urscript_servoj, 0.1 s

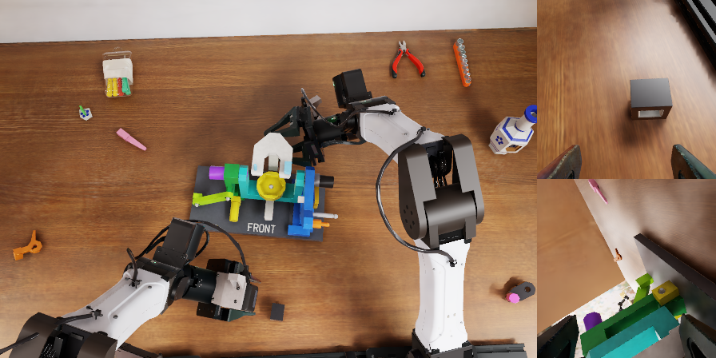R joints 12 134 92 -31 -71 42, 428 -2 81, -9 95 -30, -38 -31 -87, 63. L joints -21 80 21 -17 51 77, 134 57 43, -14 -79 -60, -97 22 -5, 56. Camera 33 35 906, 36 -2 -93, -4 -100 1
servoj([0.2051, 2.3472, 1.6129, -0.5404, -1.2417, 0.7259]) # right
rq_move(83) # right
servoj([-0.3680, 1.3921, 0.3648, -0.2917, 0.8886, 1.3477]) # left
rq_move(104) # left

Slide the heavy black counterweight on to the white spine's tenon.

rq_move(82) # right
servoj([-0.3685, 1.4410, 0.3196, -0.2220, 0.9842, 1.3300]) # left
